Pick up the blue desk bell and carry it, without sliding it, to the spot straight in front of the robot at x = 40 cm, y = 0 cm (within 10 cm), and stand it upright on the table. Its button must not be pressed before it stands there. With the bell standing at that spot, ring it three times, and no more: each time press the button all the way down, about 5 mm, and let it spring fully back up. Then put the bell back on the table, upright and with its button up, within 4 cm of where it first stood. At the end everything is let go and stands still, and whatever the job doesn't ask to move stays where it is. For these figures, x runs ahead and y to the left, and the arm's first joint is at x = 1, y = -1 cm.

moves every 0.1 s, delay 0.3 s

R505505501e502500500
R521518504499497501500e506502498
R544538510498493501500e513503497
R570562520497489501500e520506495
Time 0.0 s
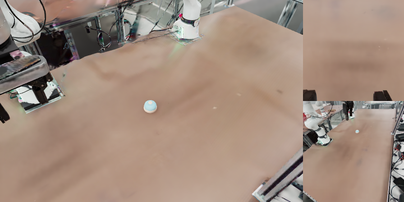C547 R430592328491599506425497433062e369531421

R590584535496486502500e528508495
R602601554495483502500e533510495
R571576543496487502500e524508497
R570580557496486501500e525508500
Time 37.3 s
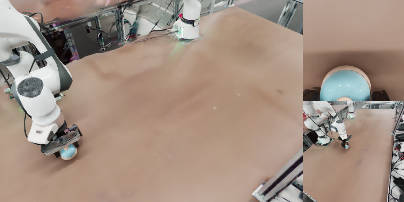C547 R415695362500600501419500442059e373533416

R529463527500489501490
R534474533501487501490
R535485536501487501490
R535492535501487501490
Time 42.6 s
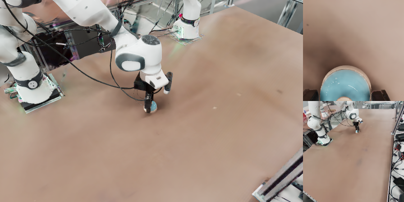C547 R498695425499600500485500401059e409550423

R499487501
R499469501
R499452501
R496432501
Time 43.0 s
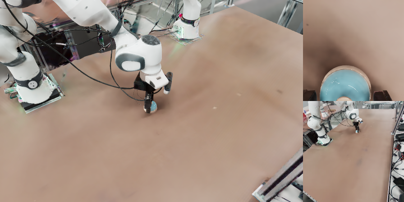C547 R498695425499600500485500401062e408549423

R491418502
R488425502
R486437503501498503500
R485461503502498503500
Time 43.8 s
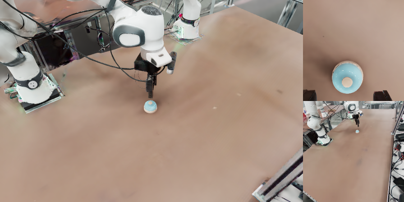C547 R502668424502600498483498402062e397539428

R488497505503498503500
R490496504502498502500
R492496502
R494496501
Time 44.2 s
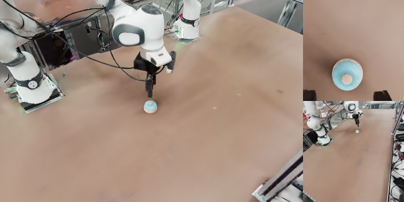C547 R500668424501600499484499401062e396539428

R496496501
R497497500
R498498500
hold
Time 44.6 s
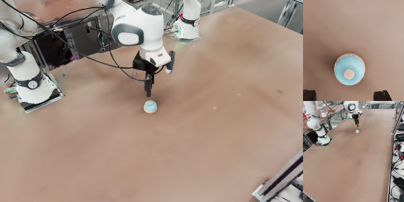C547 R499668425499600500485500401062e395539428

hold
hold
R502501499
R502501499
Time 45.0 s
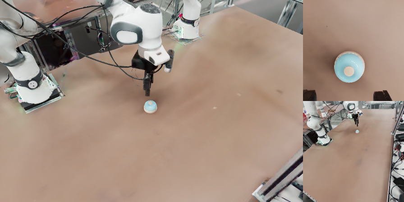C547 R498667425499600500485500401062e394538429

R502501500
R502501500
R502501500
R502501500
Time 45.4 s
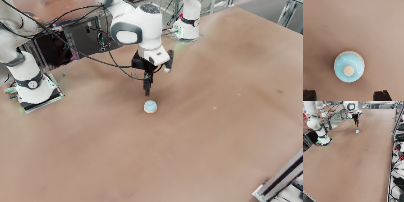C547 R498667425499600500485500401062e394538429

R502501500
R502501500
R502501500
R502501500
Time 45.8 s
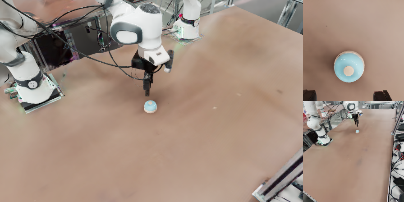C547 R498667425499600500485500401062e394538429

R502501500
R502501500
R502501500
R502501500
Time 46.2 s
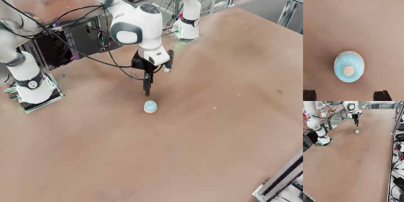C547 R498667425499600500485500401062e394538429

R502501500
R502501500
done
